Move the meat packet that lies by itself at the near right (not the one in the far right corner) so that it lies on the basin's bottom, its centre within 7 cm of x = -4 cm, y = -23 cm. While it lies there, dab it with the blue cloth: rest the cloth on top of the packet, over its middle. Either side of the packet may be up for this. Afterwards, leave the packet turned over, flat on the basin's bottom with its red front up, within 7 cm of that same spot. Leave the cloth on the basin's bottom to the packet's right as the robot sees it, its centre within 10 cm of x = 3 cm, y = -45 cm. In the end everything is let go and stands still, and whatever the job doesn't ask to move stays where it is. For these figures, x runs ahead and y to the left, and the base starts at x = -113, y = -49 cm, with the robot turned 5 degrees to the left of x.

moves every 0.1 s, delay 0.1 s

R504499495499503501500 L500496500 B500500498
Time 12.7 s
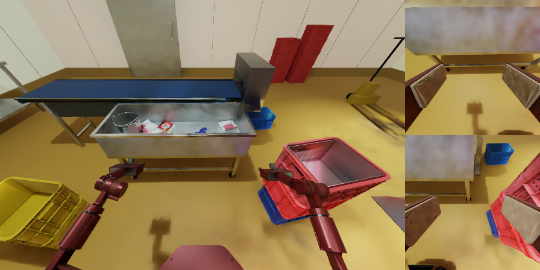C543 R598681367500568573600499502074e603643242 L397675373499564577600501500074e391642246 E500543

R510496491499507502500 L501494498
R511496490499508503500 L501492498
R511496490499508503500 L500493499
R509497492499506502500 L500496499
R508497492499506501500 L501495498
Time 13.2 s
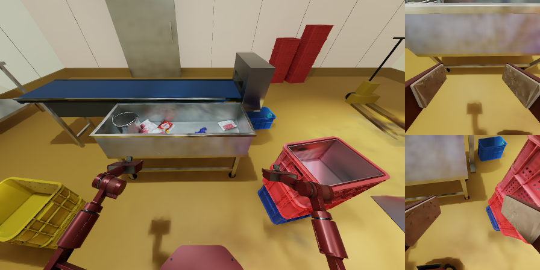C543 R602680362505570571599504489074e600643240 L396671373499564577600501501074e391641247 E500543

R510496491499507502500 L501493498
R511496490498508503500 L500493499
R511496489498508503500 L501493499
R508496493499505501500 L501496498
R509496493499506501500 L501496498
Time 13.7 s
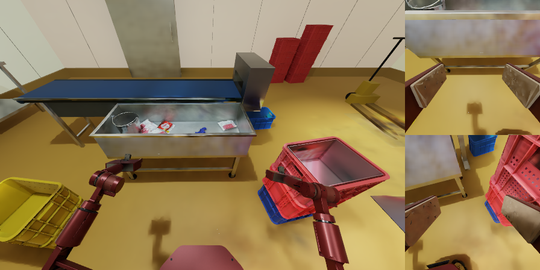C543 R606678357511573567597508476074e597643238 L396666373499564577600501501074e390641249 E500543

R511496490499508503500 L501493498
R511496489499508503500 L501492499
R511496490499508502500 L501493499
R508497493499505501500 L501496498
R508496493499505502500 L501495498
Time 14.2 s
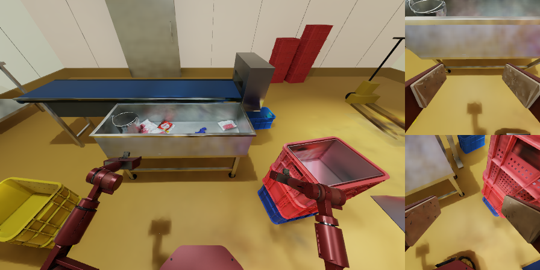C543 R609677352515576563593511464074e594644237 L396661373499564577600500501074e390640250 E500543

R510495490499508503500 L501493499
R511496490499508502500 L500493499
R511496490499508502500 L500493498
R508497493499506502500 L501496498
R509497493499505502500
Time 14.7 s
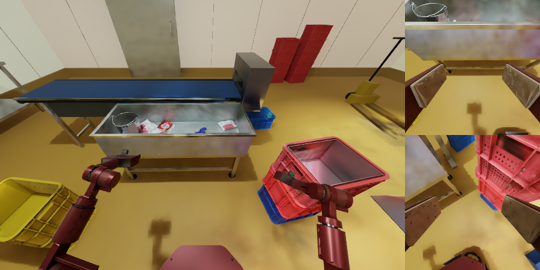C543 R613675346519579558586515451074e591643237 L396656373499564577600501501074e390640252 E500543

R511496490499507502500 L501502499
R511495489499508502500 L501502499
R510495489498508502500 L501503498
R508497493499506502500 L501503498
R509497494500506502500 L501503499
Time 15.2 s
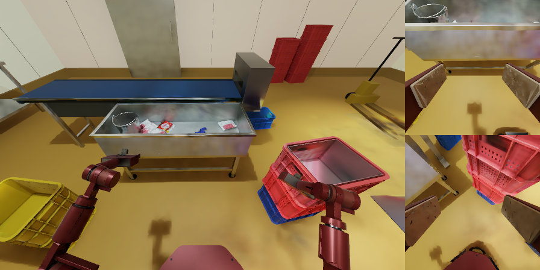C543 R617674341522582553579517441074e589643237 L396656373499564577600501501074e390640252 E500543

R511496491499507502500 L500502499
R511495489498508502500
R511495489498508503500
R509496493499506502500
R508496493500506501500
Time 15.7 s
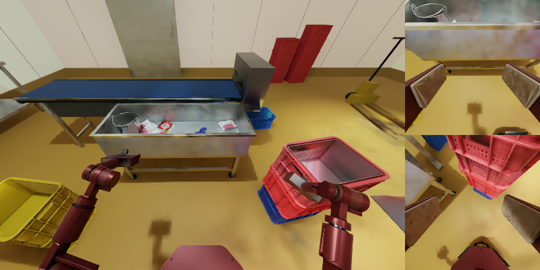C543 R621672336525585547568519430074e587643239 L396656373499564577600501501074e390640252 E500543

R510496491499507502500
R511496490498508502500
R511495490499508502500
R509496493500506502500
R509496493499506502500
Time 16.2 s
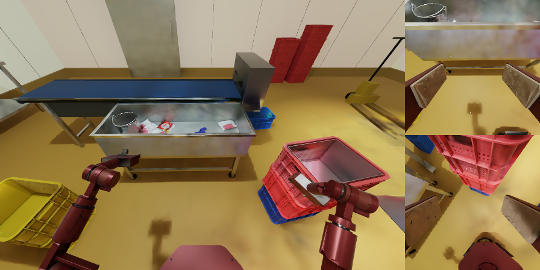C543 R625671331526587542558520421074e586642241 L396656373499564576600501501074e390640252 E500543

R510496490498507502500
R511495490499508502500
R511495490499508502500
R508497493499506501500
R509496493499506502500
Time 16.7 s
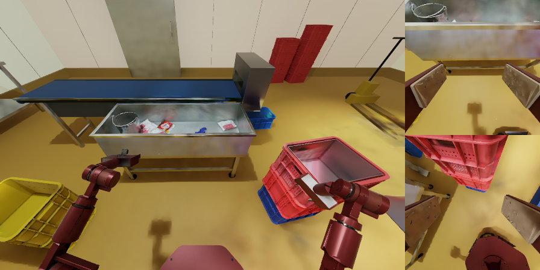C543 R628669325527590535547520414074e586642243 L396656373499564576600501501074e390640252 E500543

R511495490499507502500
R511495490499508502500
R511496490499508502500
R509497493499506501500
R509496492499506502500
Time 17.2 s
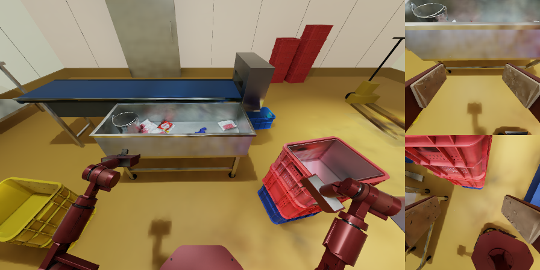C543 R632668320526592529533519408074e587641246 L396656373499564576600501501074e390640252 E500543

R511495490499507502500
R511495490499508502500
R511495490499508502500e511499504
R509496493499506501500e511500502
R510496492499506501500
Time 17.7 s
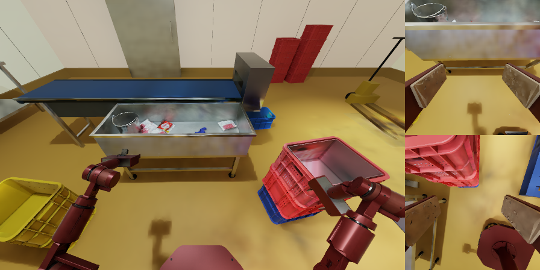C543 R636666314524594522519518404074e589640249 L396656373499564576600501501074e390640252 E500543

R511496490499508502500
R511496490498508502500
R511495490498508502500
R509496493499506502500
R509496492499506502500
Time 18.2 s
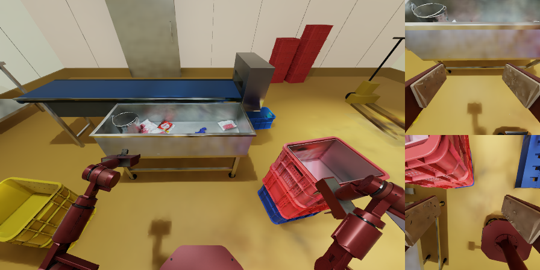C543 R639664310521596516506515401074e592639252 L396656373499564576600501501074e390640252 E500543

R511496490499507502500
R512496489499508502500
R511495489499509502500
R509496493499506501500e512500500
R509496493499505501500e514500500
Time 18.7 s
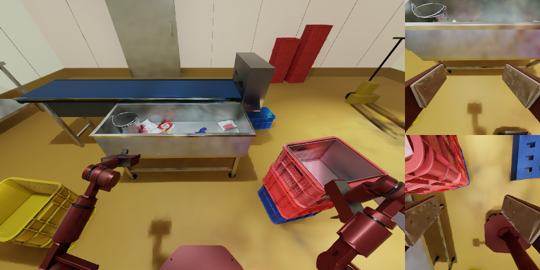C543 R643663304518598511491512401074e595638255 L396656373499564576600501501074e390640252 E500543

R511496490498507502500
R512496489498508502500
R512495489499508502500
R509496492499506501500
R509496492499506501500
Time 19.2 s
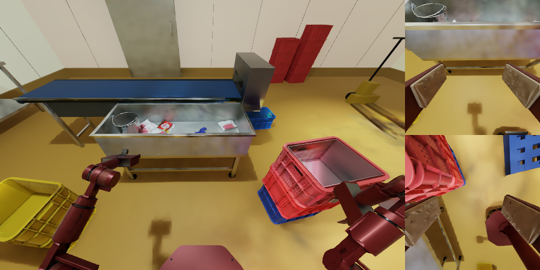C543 R646661299514599505479508402074e601637256 L396656373499564576600501501074e390640252 E500543

R511496490499508502500
R511496489498509502500
R511495489498508502500
R509496492499506501500
R509497492499506501500
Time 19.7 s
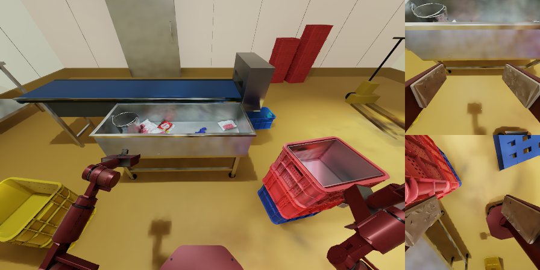C543 R649660294510600501467504406074e604636258 L396656373499564576600501501074e390640252 E500543

R511496490499507502500
R512495489499508502500
R511495489498509502500
R509496492498506501500
R510497492499506501500
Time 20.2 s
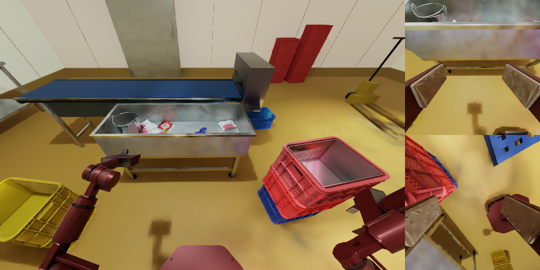C543 R653658289504600496454499411074e610634260 L396656373499564576600501501074e390640252 E500543

R511496490499508502500
R511495489498508502500
R511495488498508502500
R509497491499506501500
R509497493499506501500e503496506
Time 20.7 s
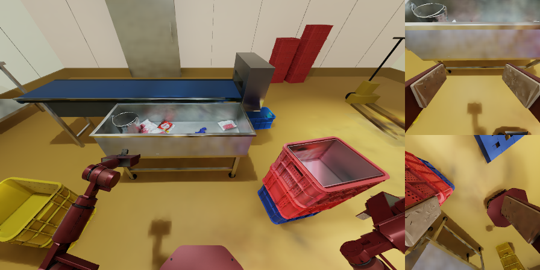C543 R657656283498600493443493418074e614632261 L396656373499564576600501501074e390640252 E500543

R509496491499506501500e504495508
R509496491499506501500
R509497492499506501500
R508497493499505501500
R508497493499505501500
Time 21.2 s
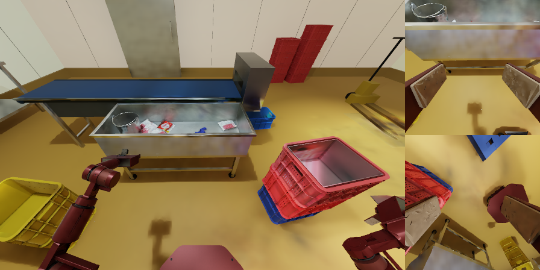C543 R660655279493599491436489424074e617631263 L396656373499564576600501501074e390640252 E500543

R507497495499504500500e500495509
R506498496499503500500e498495511
R506498496499504500500
R506497495499504500500
R506498495
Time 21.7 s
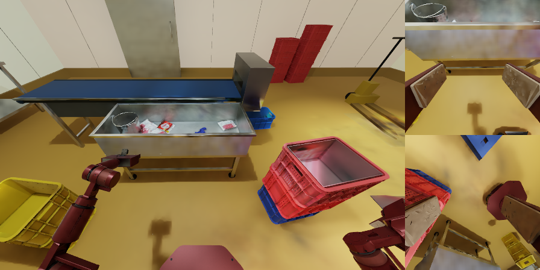C543 R663653277490599490431486429074e619627266 L397655371499564576600501501074e391638251 E500543

R506498495500503500500e499496508
R506498496500503500500e498494511
R505498497500502500500
R505498497499502499500
R505498497499502499500
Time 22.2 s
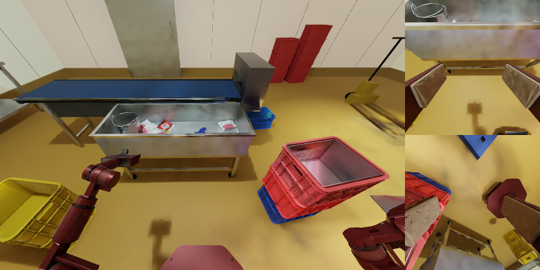C543 R664652276488599490429484431074e619626269 L397655371499564576600501501074e391638251 E500543

R505498496500502500500e498495509
R505499496500502500500e496493512
R504499498499503499500
R504498497
R505498497500502500500
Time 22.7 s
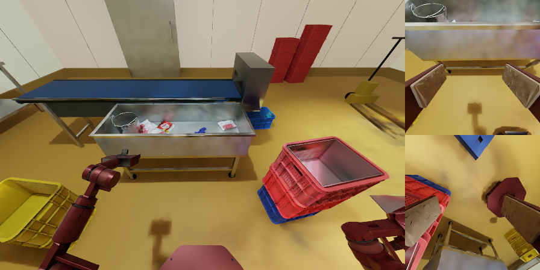C543 R665652274487599489427483434074e619623272 L397655371499564576600501501074e391638251 E500543

R505499497e500493509
R505499496499502499500e497493511
R504498497
R505498497500502500500
R504499498
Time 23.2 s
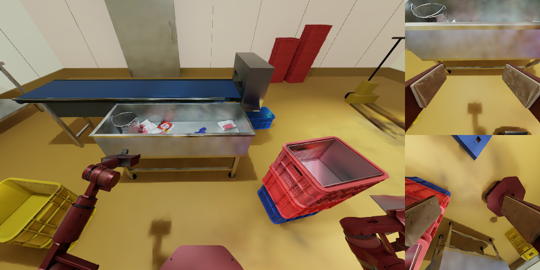C543 R665652273485598489425482436074e618622275 L397655371499564576600501501074e391638251 E500543

R504499498e499497505
R503499498e499497505
R503499499
R504499499
hold
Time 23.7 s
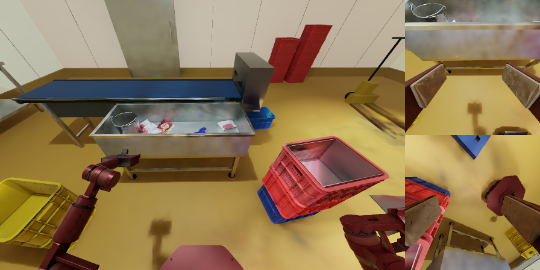C543 R666651273486598489425482436074e618621277 L397655371499564576600501501074e391638251 E500543

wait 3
B505500503
B510500507
B515501509
B518501510
B519501510
B519502511
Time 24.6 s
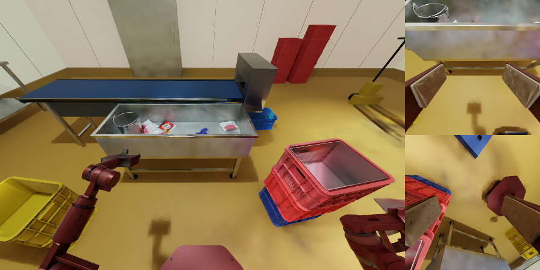C543 R669656274486598489425482436074e621626277 L400660371498564576600501502074e394643251 E500543

B519502511
B519502511
B519502511
B519502511
B519502511
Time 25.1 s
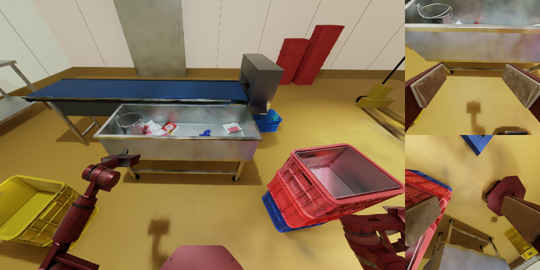C543 R668650274486598489425482436074e620619277 L399654371498564576600501502074e393637251 E500543

B519502511
B519502511
B519502511
B519502511
B519502511
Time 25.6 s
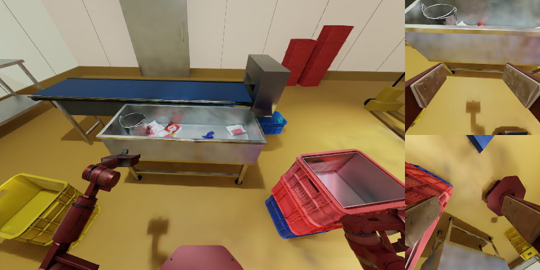C543 R668649274486598489425482436074e621619277 L399653371498564576600501502074e394636250 E500543

B519502511
B519502511
B519502511
B519502511
B519502511
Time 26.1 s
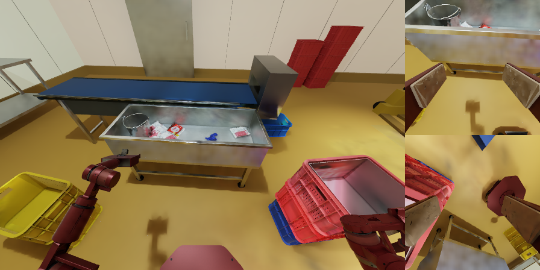C543 R669650273486598489426482436074e621619276 L399653369498564576600501502074e394637248 E500543

B519502511
B519502511
B519502511
B519502511
B519502511
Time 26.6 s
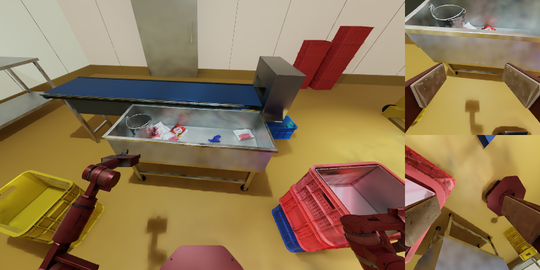C543 R668651274486598489425482437074e620620277 L399655373499564576600501501074e392638253 E500543

B519502511
B519502511
B520501511
B520501511
B520501511
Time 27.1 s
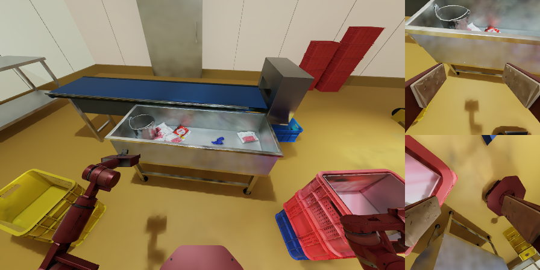C543 R668653270486598489425482436074e621622273 L399656368498564576600501502074e393640247 E500543

B519502511
B519502511
B519502511
B519502511
B519502511
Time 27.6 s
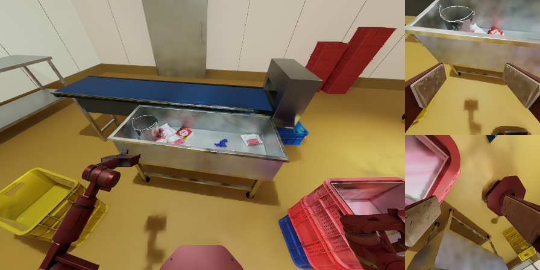C543 R662653271486598489424482437074e615622275 L394657372499564576600501501074e387640251 E500543

B519502511
B519502511
B519502510
B519502510
B519502511
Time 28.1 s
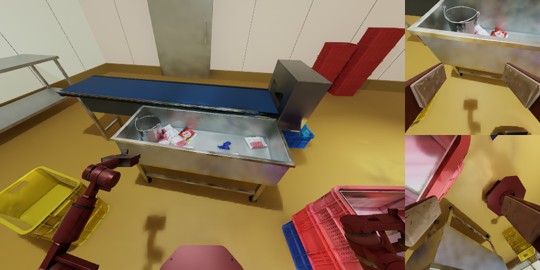C543 R665651275486598489425482436074e618621278 L396655372498564576600501502074e390638251 E500543

B519501511
B519501511
B520501511
B520502511
B520502511
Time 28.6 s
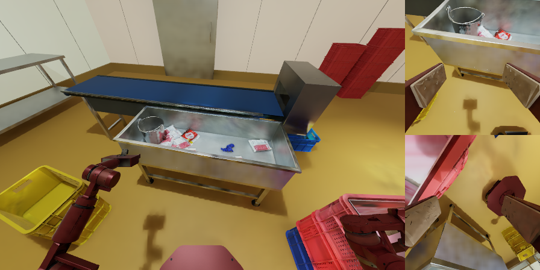C543 R665650272486598489425482437074e617619275 L396653371499564576600501501074e390637251 E500543

B519502511
B519502511
B519502511
B519502511
B519502511
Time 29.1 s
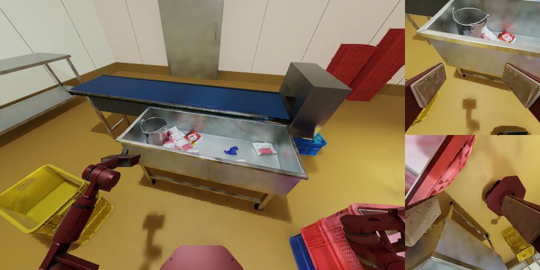C543 R668650275486598489425482436074e621619277 L399653371498564576600501502074e393637250 E500543

B519501511
B519501511
B519501511
B520502511
B520502511
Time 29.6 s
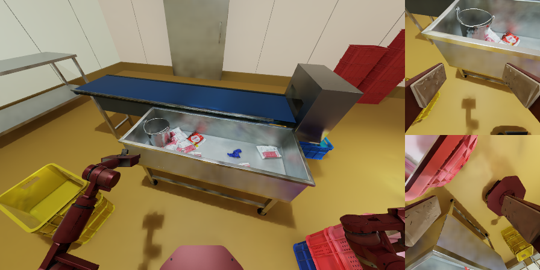C543 R669649274486598489426482436074e621618276 L399653368498564576600501503074e394636248 E500543

B520502511
B519502511
B519501511
B519501511
B519501511
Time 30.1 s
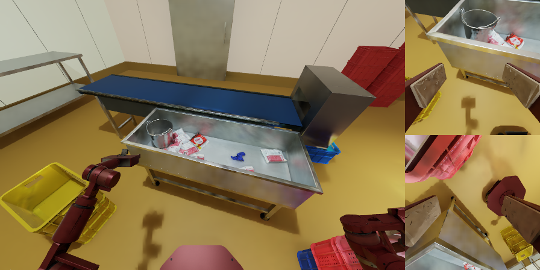C543 R663649275486598489425482436074e616619278 L394653372498564576600501502074e388636252 E500543

B519502511
B519502511
B519502511
B519502511
B520501511
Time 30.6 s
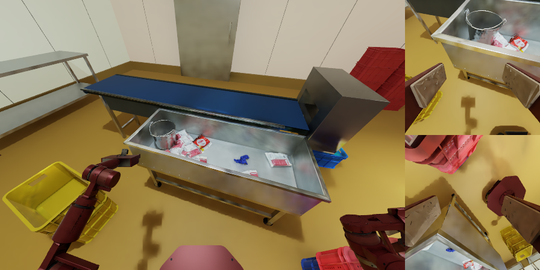C543 R665656272486598489425482437074e617625275 L396659371499564576600501501074e390643250 E500543

B520501511
B520501510
B519501510
B519502511
B519502511
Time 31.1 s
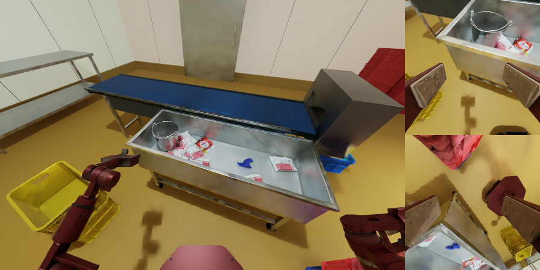C544 R668654273486598489426482436074e620623275 L398657368498564576600501502074e393641248 E500543

B519502511
B519502511
B519501511
B519501511
B520501511
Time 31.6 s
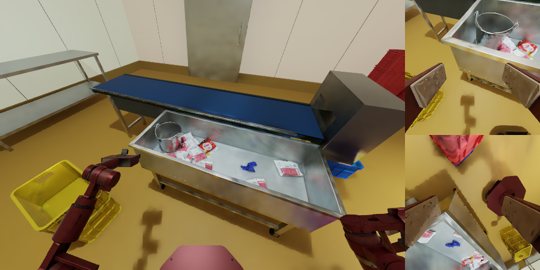C543 R667651273486598489425482436074e620620275 L398654370498564576600501502074e392638250 E500543

B520501511
B520502511
B519502511
B519502511
B519501511
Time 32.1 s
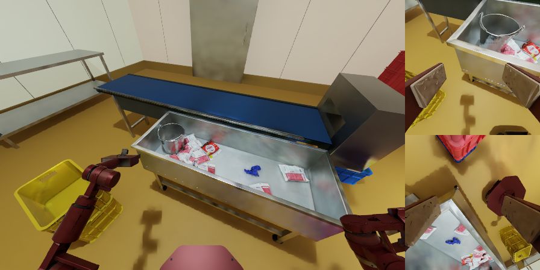C544 R662656265485598489424482438074e614626269 L395660368500564576600501500074e386643247 E500543

B519501511
B519501511
B519501511
B519501511
B520502511
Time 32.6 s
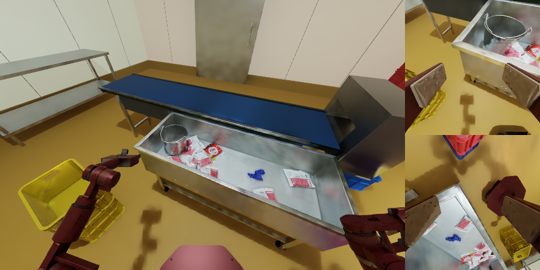C543 R669649274486598489425482436074e621618277 L399652371498564576600501502074e394636251 E500543

B520502511
B520502511
B519501511
B519501510
B519501511
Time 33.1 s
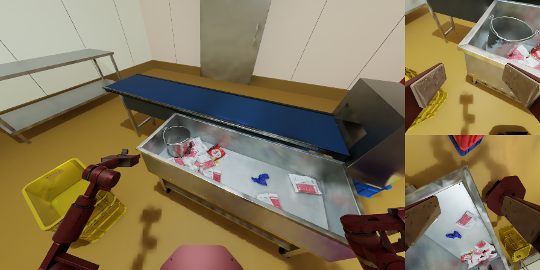C543 R667652272486598489425482436074e620621275 L398656370498564576600501502074e392639249 E500543

B519501511
B519501511
B519501511
B519501511
B520502511
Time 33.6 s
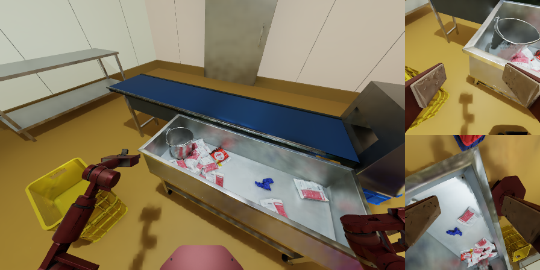C543 R666651275486598489425482436074e618620278 L396655372498564576600501502074e391638251 E500543

B520502511
B520502511
B519501511
B519501511
B519501511
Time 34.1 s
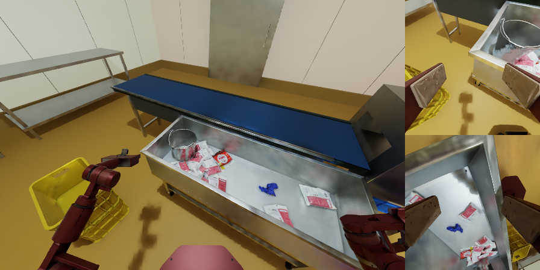C543 R669649277486598489426482436074e621619280 L399653373498564576600501502074e394636252 E500543

B519501510
B519501511
B519501511
B519501511
B520501511
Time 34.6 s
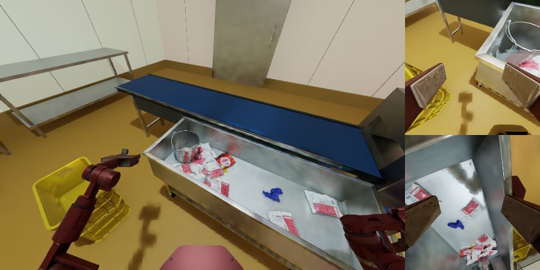C543 R666650274486598489425482436074e618620277 L396654371498564576600501502074e391637250 E500543

B520501511
B520501511
B519501511
B519501511
B519502511
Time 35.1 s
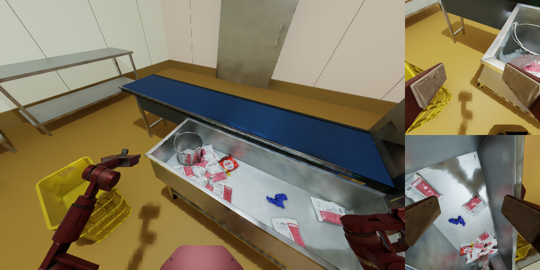C543 R669651272486598489425482436074e621620275 L399654369498564576600501502074e394638249 E500543

B519502511
B519501511
B519501511
B520501511
B520501511
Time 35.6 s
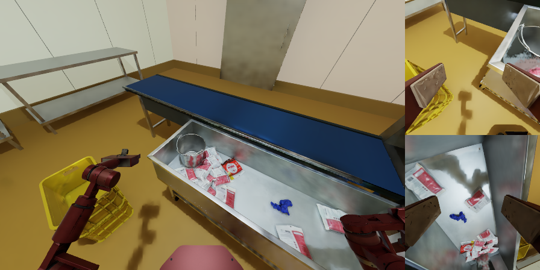C543 R668652274486598489425482437074e621621277 L400655373499564576600501501074e393639253 E500543

B520501511
B519501511
B519501511
B519501510
B519501510
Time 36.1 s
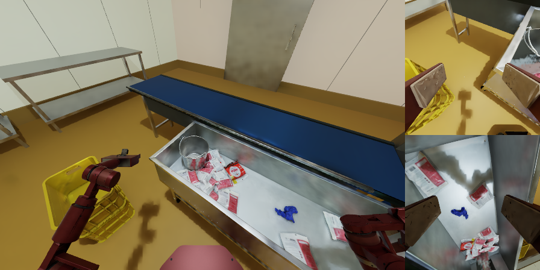C543 R670654275486598489425482436074e622623278 L401658372498564576600501502074e395641251 E500543

B519501511
B519501511
B519501511
B520501511
B520501511
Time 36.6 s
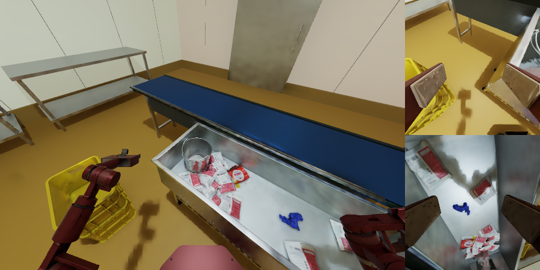C543 R660649274486598489425482437074e613618277 L392653372499564576600501501074e385636252 E500543

B520501511
B519501511
B519501511
B519501511
B519501511
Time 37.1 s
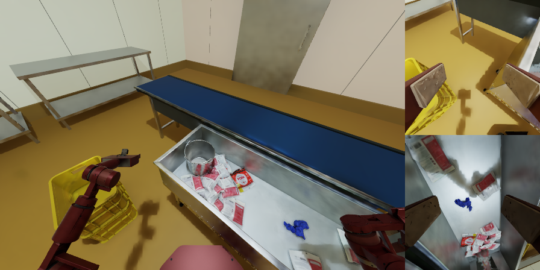C543 R664651270485598489424482438074e616620273 L397654373500564576600501499074e388638253 E500543

B514501508
B509500505
hold
hold
hold
